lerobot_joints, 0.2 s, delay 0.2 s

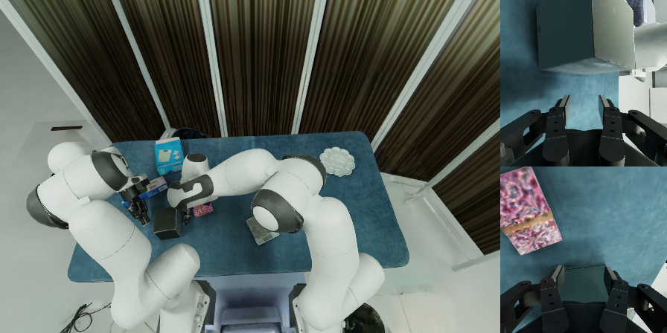R joints 34 31 21 -114 22 143 73, 307 283 70, -31 26 -92, -95 -16 27, 50. L joints 46 30 -12 -119 6 97 58, 290 460 64, -65 -42 -63, -66 -10 75, 36. Camera -120 -21 1119, 55 3 -84, 3 -100 -2
{"right_j1.pos": 34.0, "right_j2.pos": 31.4, "right_j3.pos": 21.3, "right_j4.pos": -114.3, "right_j5.pos": 21.6, "right_j6.pos": 143.2, "right_j7.pos": 72.7, "right_grip.pos": 59, "left_j1.pos": 46.4, "left_j2.pos": 29.8, "left_j3.pos": -11.7, "left_j4.pos": -118.7, "left_j5.pos": 6.1, "left_j6.pos": 96.7, "left_j7.pos": 57.6, "left_grip.pos": 42}

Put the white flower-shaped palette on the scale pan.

{"right_j1.pos": 30.1, "right_j2.pos": 21.2, "right_j3.pos": 19.7, "right_j4.pos": -118.9, "right_j5.pos": 21.1, "right_j6.pos": 136.7, "right_j7.pos": 72.2, "right_grip.pos": 59, "left_j1.pos": 51.1, "left_j2.pos": 13.9, "left_j3.pos": -11.4, "left_j4.pos": -125.1, "left_j5.pos": 3.4, "left_j6.pos": 100.8, "left_j7.pos": 67.4, "left_grip.pos": 42}
